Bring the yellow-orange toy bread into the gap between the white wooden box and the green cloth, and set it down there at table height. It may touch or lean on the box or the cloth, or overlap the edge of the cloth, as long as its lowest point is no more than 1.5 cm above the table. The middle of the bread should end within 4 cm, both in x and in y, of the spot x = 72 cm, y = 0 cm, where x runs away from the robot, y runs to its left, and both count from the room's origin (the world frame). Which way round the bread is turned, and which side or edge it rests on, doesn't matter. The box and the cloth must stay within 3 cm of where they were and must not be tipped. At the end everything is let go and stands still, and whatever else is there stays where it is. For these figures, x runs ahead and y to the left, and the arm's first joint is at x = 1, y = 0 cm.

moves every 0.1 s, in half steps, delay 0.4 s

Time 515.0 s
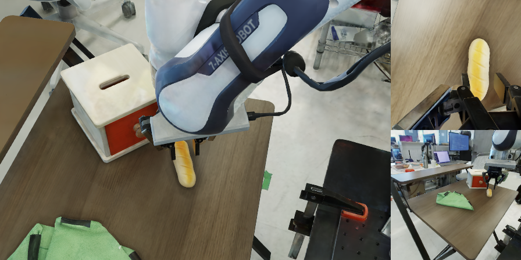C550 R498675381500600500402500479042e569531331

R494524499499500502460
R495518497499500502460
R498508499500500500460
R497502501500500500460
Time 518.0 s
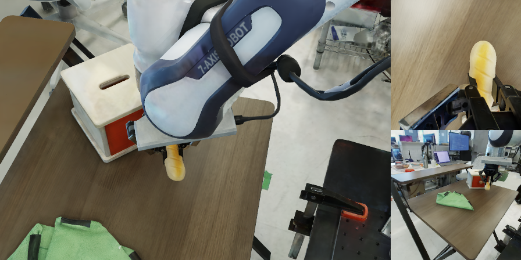C550 R491670375500600500402500478023e568530328

R426530500
R438540511
R460548516
R474546516
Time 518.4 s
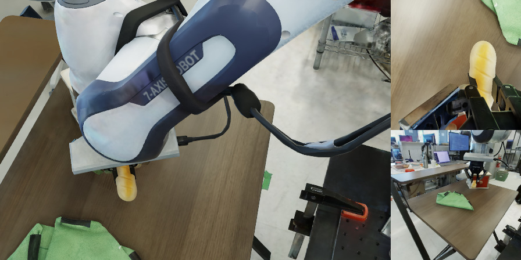C550 R472668365500600500402500478023e561536324

R487538511
R490532511
R494524503
R495516502
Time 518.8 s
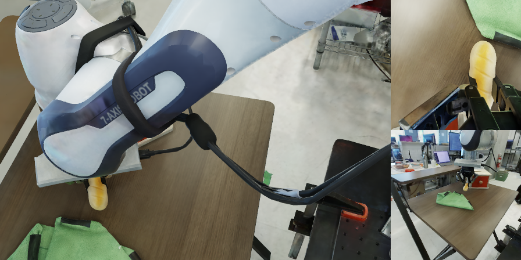C550 R461677367501600500402501478023e553548325

R496506500
R496502500
R496502500
hold
